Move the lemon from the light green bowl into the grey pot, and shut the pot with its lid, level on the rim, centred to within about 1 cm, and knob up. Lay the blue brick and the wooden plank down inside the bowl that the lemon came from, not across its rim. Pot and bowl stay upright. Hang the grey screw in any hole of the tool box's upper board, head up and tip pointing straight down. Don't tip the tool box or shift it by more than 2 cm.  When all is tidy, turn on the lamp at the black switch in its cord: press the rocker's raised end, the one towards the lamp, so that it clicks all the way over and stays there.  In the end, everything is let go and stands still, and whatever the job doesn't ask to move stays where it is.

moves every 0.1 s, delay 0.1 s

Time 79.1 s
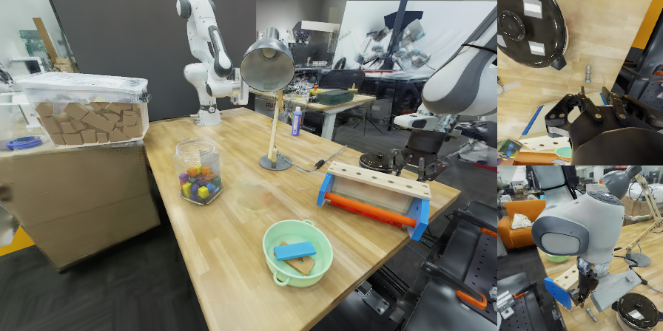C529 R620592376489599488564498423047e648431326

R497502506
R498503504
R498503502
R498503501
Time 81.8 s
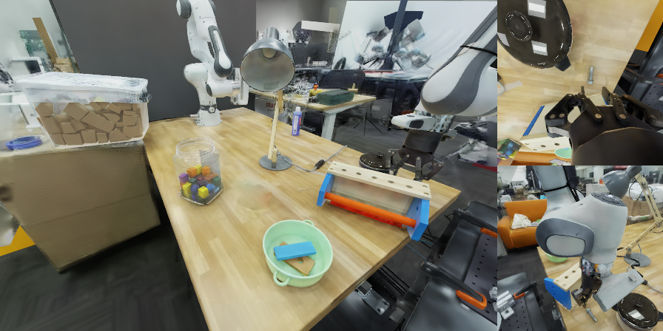C529 R620593378489599489566499425047e650433329

R493544495
R491542495
R491536497
R492525502
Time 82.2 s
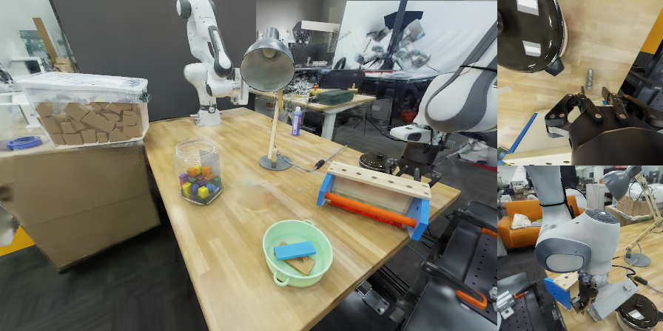C529 R620602376490599489565499424047e651437337

R493516505
R494510506
R495508505
R496507504
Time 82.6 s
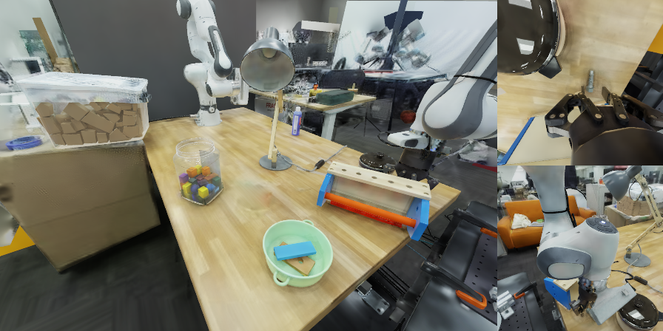C529 R619605376489599488565498424047e651440342

R496507504
R496507503
R497505502
R498504501500501500460
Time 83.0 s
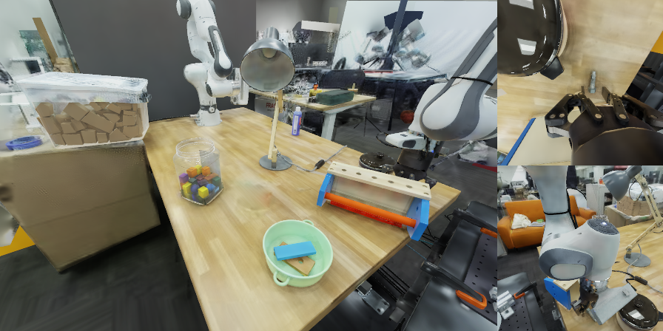C529 R619606377489599488565499424047e650441343

R500501500500501500460
R501500500500500500460
R501498500500500500466
R501498500500500500476
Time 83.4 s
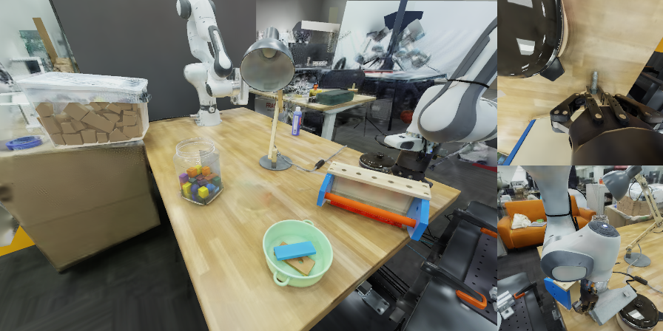C529 R618607377488599488565499424022e650442345

R501498499500500500481
R501498499500500500481
R501498499500500500481
R501498499
R501498499
R501498499
R501498499
R499487498
R497476497500502500490
R488466491500509500490
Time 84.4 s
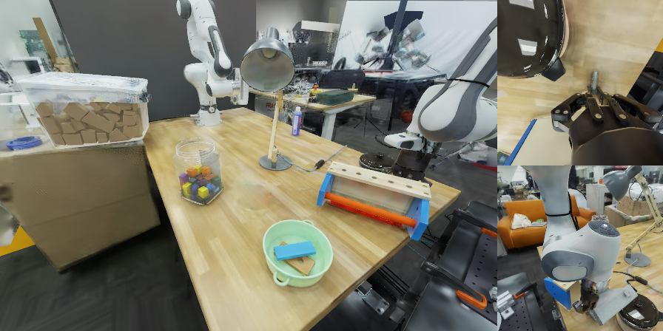C529 R618606378488599489564499423019e650441343

R481460486499516499490
R475467495499522498490
R471475506499524497490
R464485527499529498490
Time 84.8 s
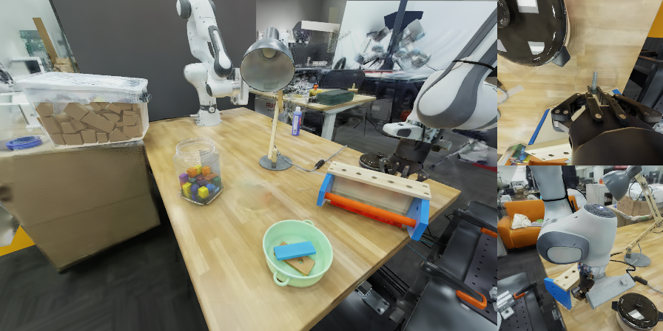C529 R611597377485599491552500415019e649436336

R454493543498534499490
R447498557498537500490
R442502563497539501490
R449509558497535502490
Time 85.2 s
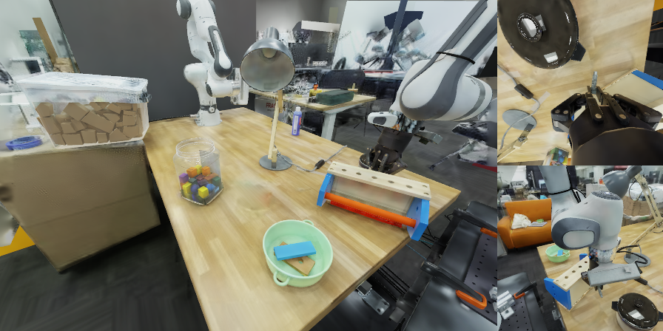C529 R600592389485599498521502402019e643436335

R458514552496532501490
R481527544496528501490
R499537539496527500490
R506537528497520500490
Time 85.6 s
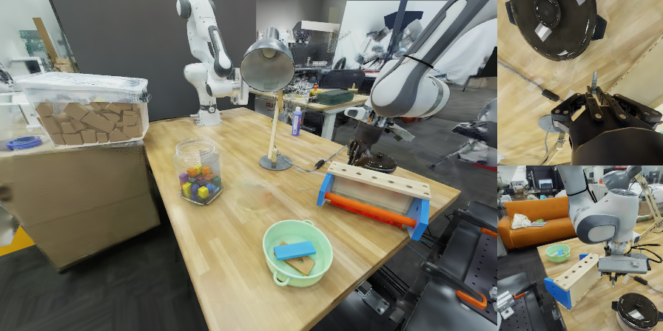C529 R590593404484599503489501401019e637441341

R506533520498514500490
R500527512499508500490
R495522507500505500490
R493518505
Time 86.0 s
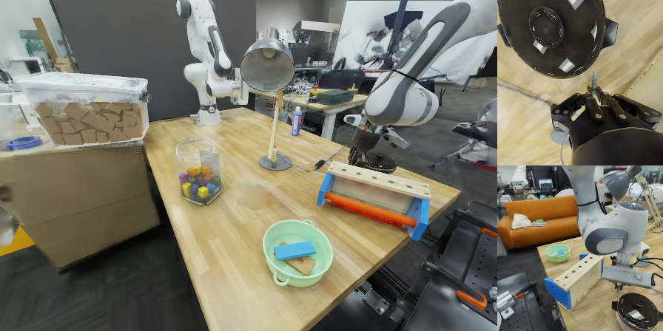C529 R593601409485599502476499403019e636447348

R493516504
R495515504
R496515504
R496513504
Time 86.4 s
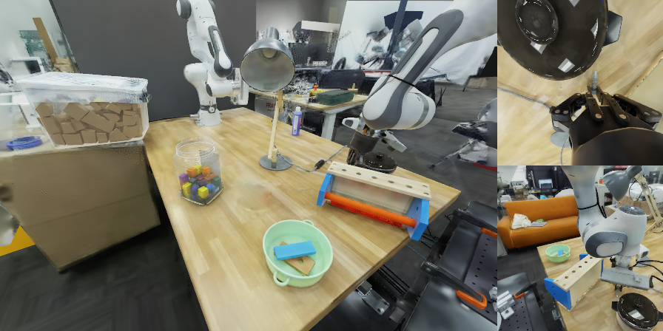C529 R592603409484599503475499403019e635448350

R496511504
R496510504
R496508504
R497508504
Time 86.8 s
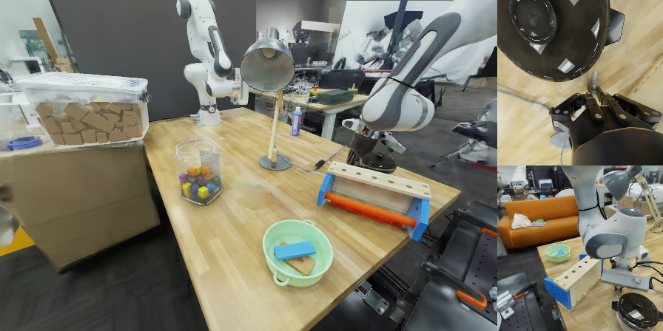C529 R592605409484599503475499403019e634449351

R497508503
R497506502
R499504501
hold
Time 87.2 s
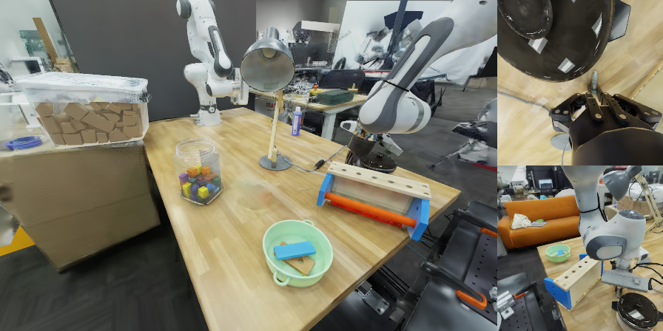C529 R591607410485599503474499404019e633451352

hold
R501498500
R501498500
R501498499
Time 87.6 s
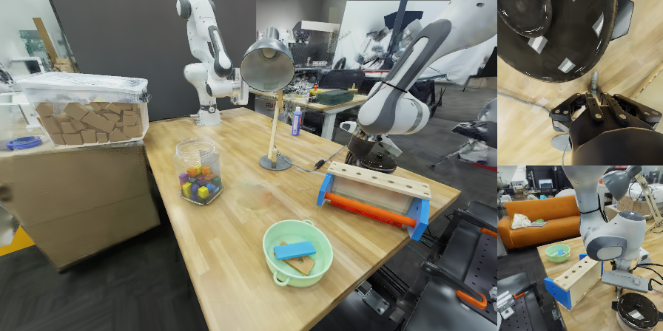C529 R591607410485599503473499404019e633451352

R501498499
R501498499
R501498499
R501498499
R501498499
R501498499
R501498499
R501498499
R501498499
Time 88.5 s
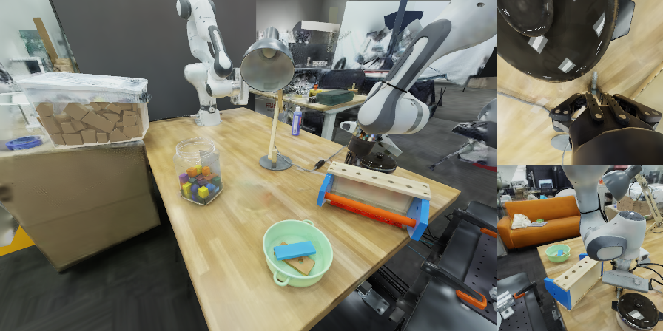C529 R591607410485599503474499403019e633451352

R501499498
R501499498
R501500497
R500500497
R500500498
hold
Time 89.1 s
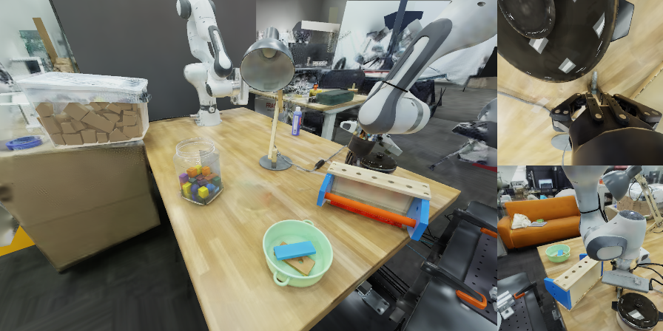C529 R591607410485599503474499403019e633451352

hold
hold
R499499499499500501527
R499500499499500501527
R500500499499500500527
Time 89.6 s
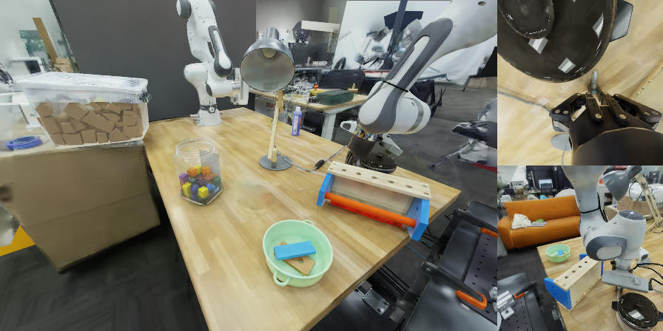C529 R591606410484599503474499403023e633451352

R501500500500500500518
R500500499500499500509
hold
hold
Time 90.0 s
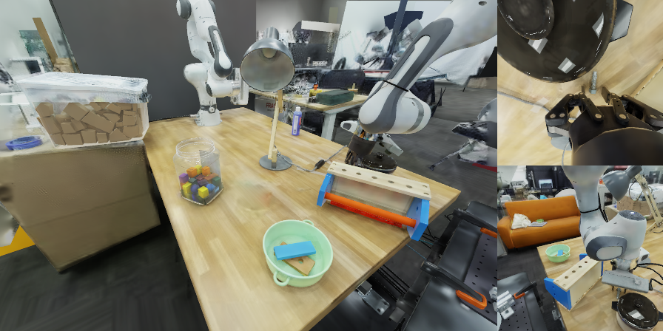C529 R591606410484599503474499403046e633451352

hold
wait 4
R500492501499500497500
R499485501498500494500
R497481502496500484500
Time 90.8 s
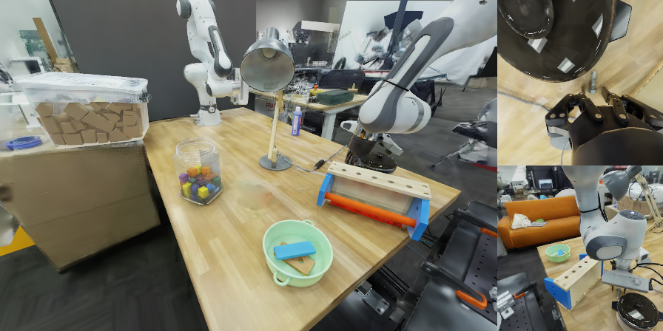C529 R592606409485599502475498403046e632450351

R493479505494501474500
R488479508493501466500
R485480511493501461500
R487484515494500458500
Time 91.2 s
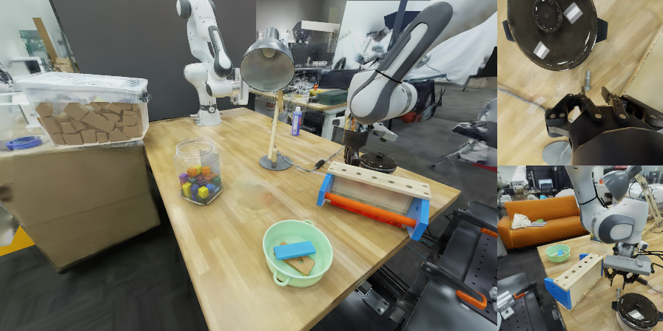C529 R591599407507599492476494403046e622448344

R491489521494500456500
R494496525496500460500
R495502528498500464500
R497509527501500474500
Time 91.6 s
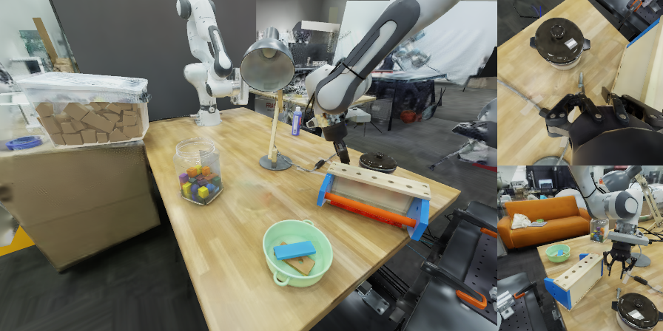C529 R587591405543588481476491403046e610454341

R499512526503500483500
R501511523505500490500
R502507520506500493500
R501504518506500494500
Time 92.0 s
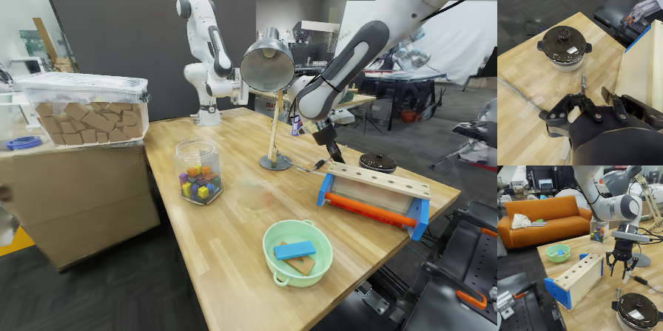C529 R586593408555581479475491404046e603463345

R500503515506500494500
R499504512505500496500
R498505507503500497500
R499504503
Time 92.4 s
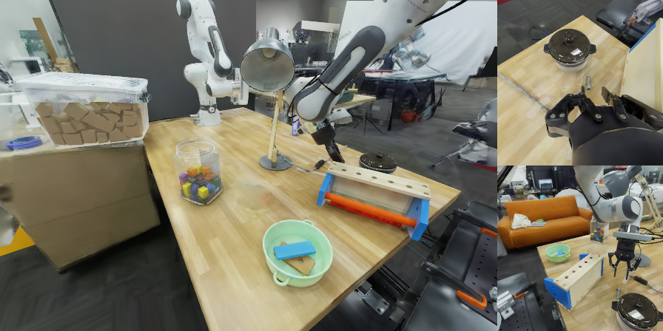C529 R587593411558579482474496403046e601465345

R500502501
hold
R501498500
R501497500
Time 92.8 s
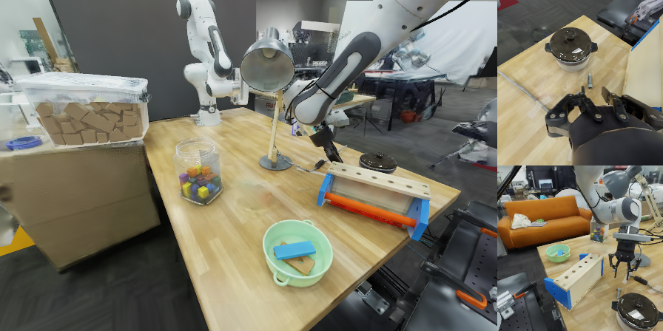C529 R586594412559579483475498403046e600467345

R500498499
R500498498
R500499498
R500499498
R500499498
R500499498
R500499498
R500499498
R500499498
R500499498
R501499498
R501500498
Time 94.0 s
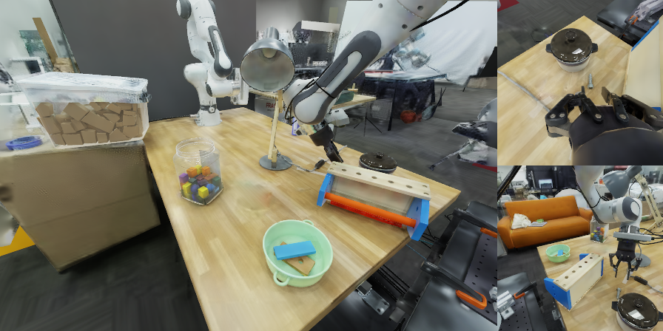C529 R586594412559579483474498403046e600467345

R501500498
R501501498
hold
hold
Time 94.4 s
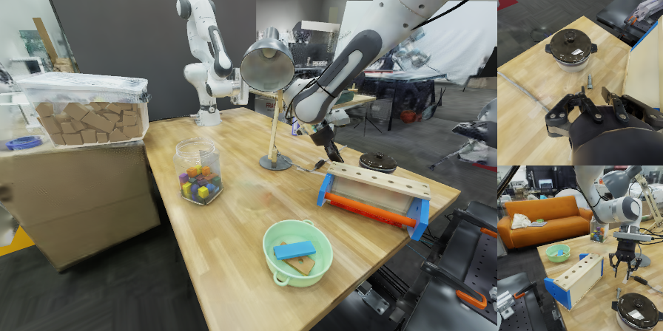C529 R587594412559579482474497403046e601467345

hold
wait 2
R505510498
R512520496501501500500
R517530495
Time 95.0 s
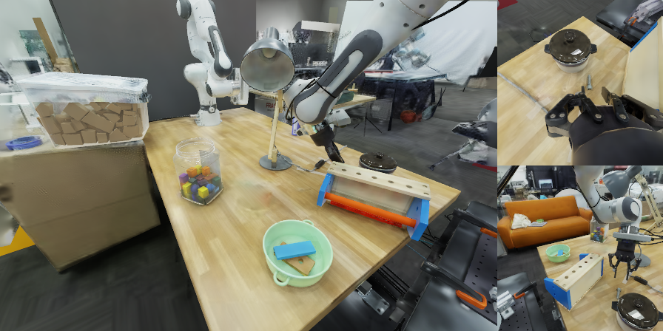C529 R587594411559579482474497403046e601467345

R519536495
R515534497
R511530500
R505521503
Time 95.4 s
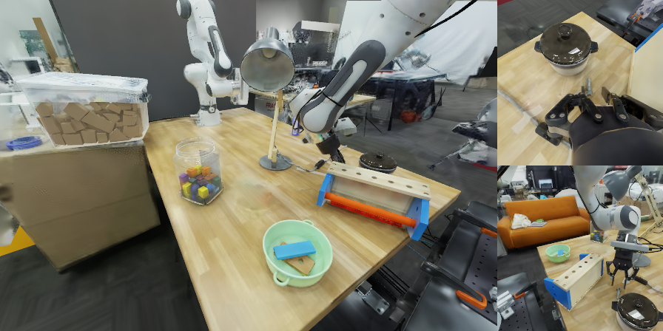C529 R593602408559579480474495404046e601467346

R501514505
R498509506503501500500
R498507506503501500500
R499506505
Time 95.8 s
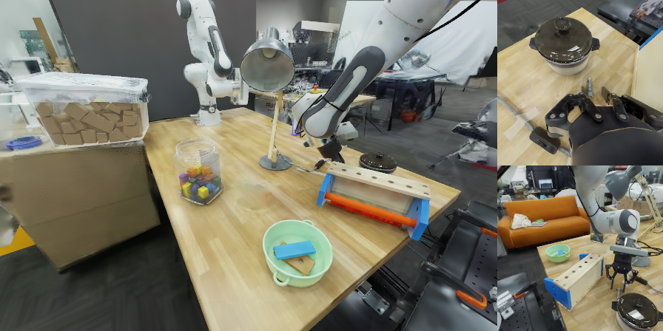C529 R594605408558579481474496404046e601469347

R500505505
R500503504
R500502504
R499500503500500499460
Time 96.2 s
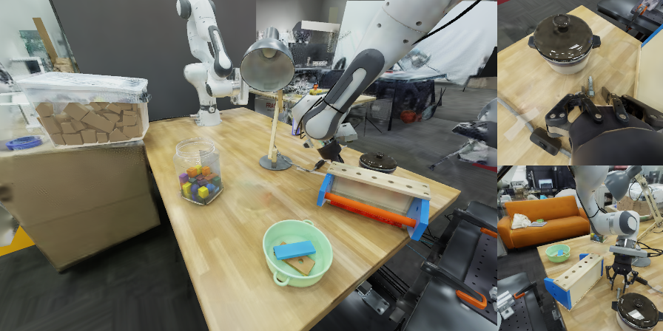C529 R594606408558579482473497404046e601469347

R499499503500500500460
R500499501500500500460
R500499500500500499467
R501499499499500499477
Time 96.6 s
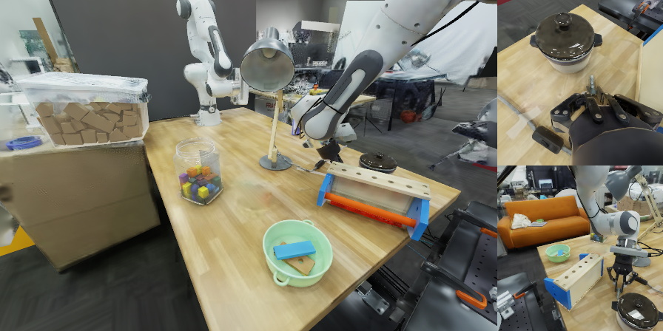C529 R593606409558579482473498404021e600470348

R501499499499500499481
R501499498499500499481
R501499498499500499481
R501499498
hold
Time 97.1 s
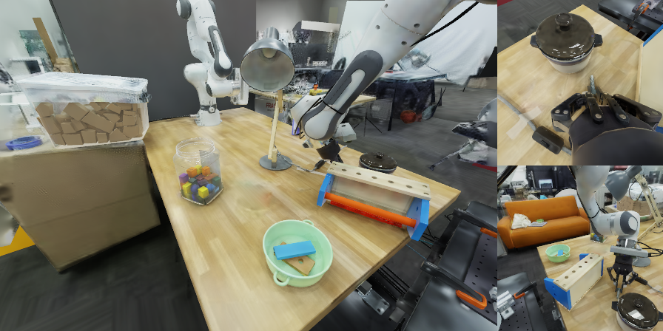C529 R593606409558579482473498404019e600470348

hold
hold
hold
hold
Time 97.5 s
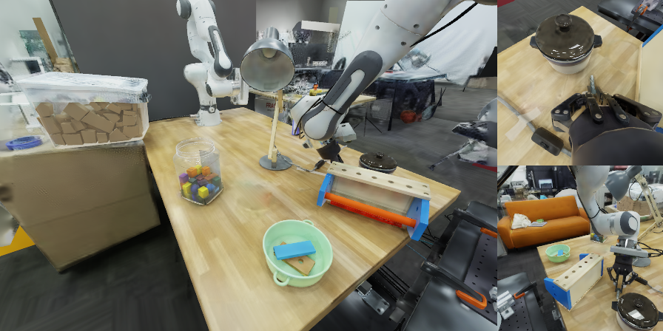C529 R594606409559579481473498404019e600470348

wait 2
R499489500
R499478500500500501490
R498460496500497509490
R497444492499494517490
R498435486498490527490
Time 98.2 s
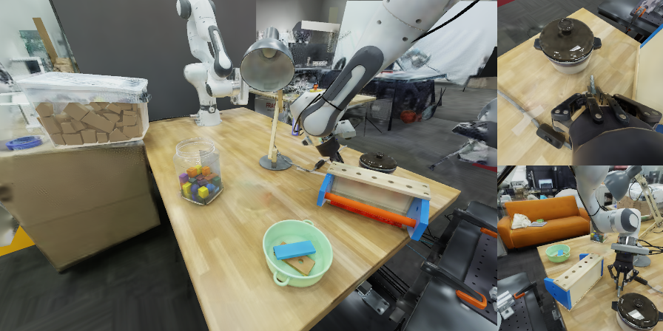C529 R592602410558580482474497403019e602467347

R499433479497488535490
R500435472497488540490
R501437468497487542490
R501439466498487542490
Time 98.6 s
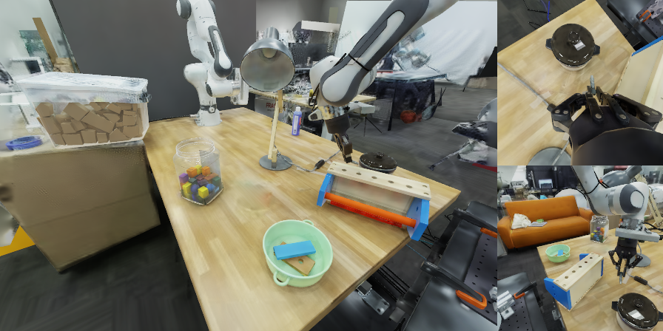C529 R590584409534593485488488401019e616449339

R500441466499486542490
R498447465500486542490
R497452464501486541490
R495466458501487540490
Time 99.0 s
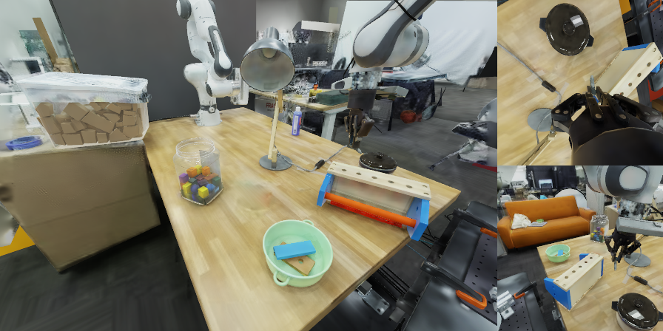C529 R587567402496598481507481402019e633434327

R494477452502487539490
R492488446502488539490
R492494442502488538490
R492497443502489536490
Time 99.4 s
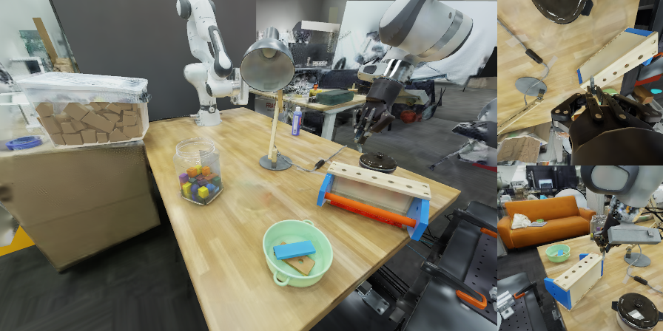C529 R583560390460588476528486405019e641429317

R493498447502490534490
R497506462502494525490
R501513476503497517490
R504512489503500510490
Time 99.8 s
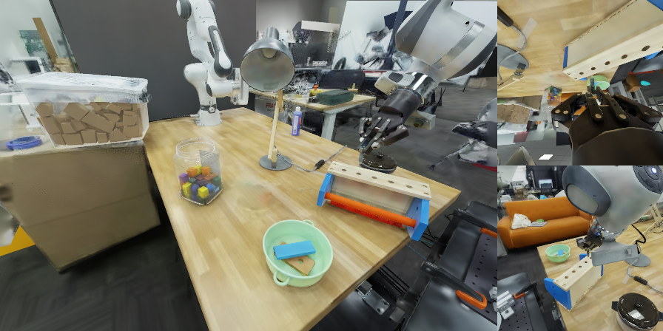C529 R579561375438572469541496409019e643429315

R504509495502501505490
R505505499501502503490
R505502501501502502490
R505501502502503502490
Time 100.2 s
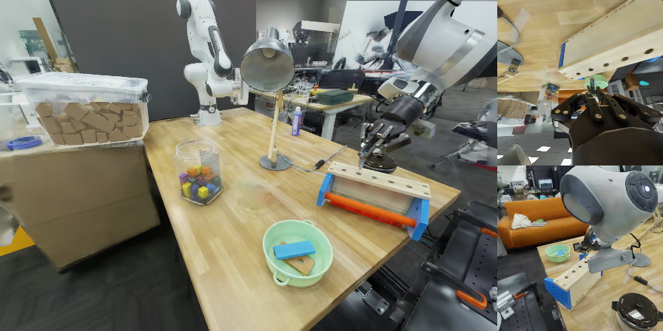C529 R579563372436569468543498410019e642429317

R505501502502503502490
R506502502501503502490
R506502500
R504502499
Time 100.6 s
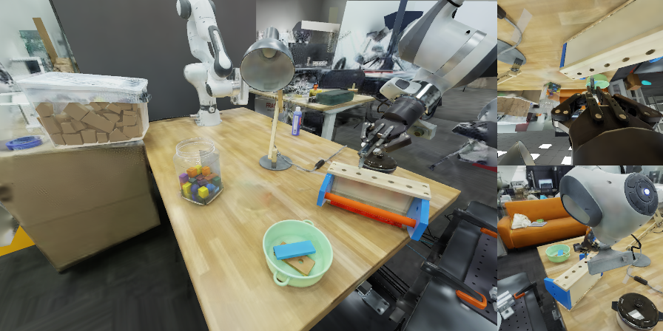C529 R580564373434568469542500409019e643429317

hold
hold
hold
hold
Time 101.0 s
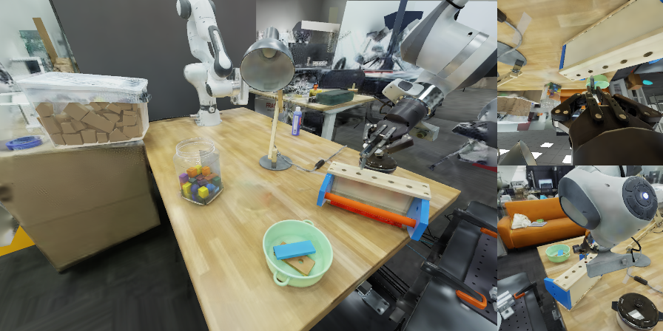C529 R581564373433568470541500409019e643429317

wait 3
R499502500
R498505500
R498507500
R498509500
R499511500
R499511501
R499511501
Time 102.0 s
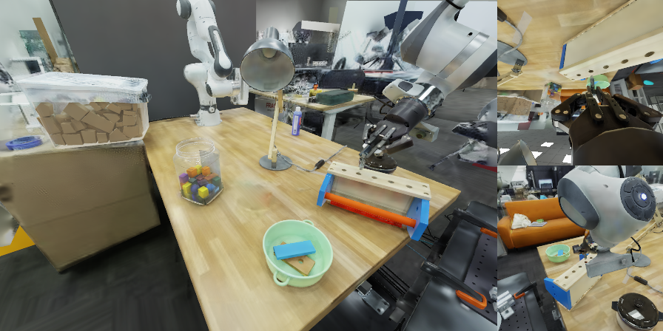C529 R580564373433568470541500409019e643429317

R499510501
R499509501
R499509502
R499508502
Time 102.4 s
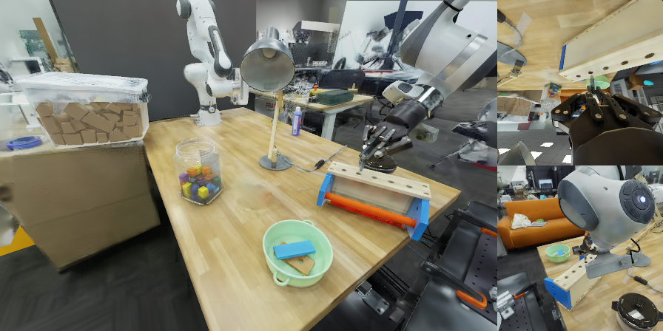C529 R580565373433568470541500409019e643429318

R499508502
R498506502
R498504503
R498502504
